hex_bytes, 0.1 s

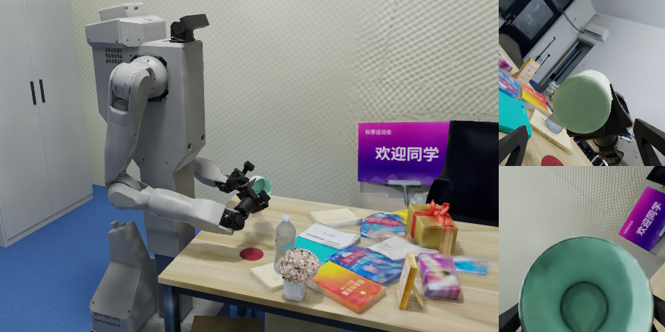R 43 735 1764, 49 -34 80, 62 79 -4, 77. L 5 762 1885, 53 -34 -78, -72 -67 -20, 89. Camera 948, 0 34 94, 100 0 0

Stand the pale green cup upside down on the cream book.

8047FE80581D81581832B7DA8158067D78157D8029
